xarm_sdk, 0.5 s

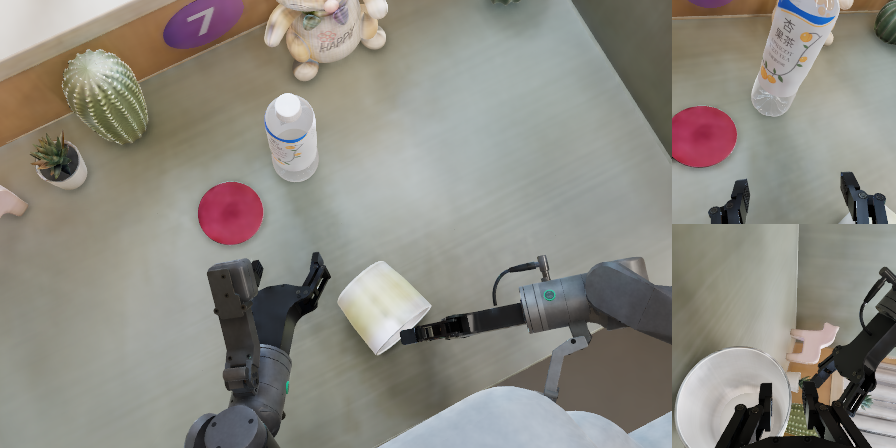R 206 -87 92, 28 93 -25, 1 26 97, 24. L 348 12 124, 70 -49 -52, -37 -87 33, 72. Camera 146 47 1149, 21 -11 -97, -45 -89 0
right.set_servo_cartesian([206.3, -87.1, 91.7, 104.6, 3.7, 164.1])
right.set_gripper_position(276)
left.set_servo_cartesian([348.3, 11.6, 123.9, 147.4, -52.0, 3.8])
left.set_gripper_position(844)

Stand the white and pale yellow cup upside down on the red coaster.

right.set_servo_cartesian([204.6, -98.7, 106.3, 106.3, 0.5, 162.1])
right.set_gripper_position(283)
left.set_servo_cartesian([317.7, 6.3, 109.5, 140.1, -31.4, 7.9])
left.set_gripper_position(849)
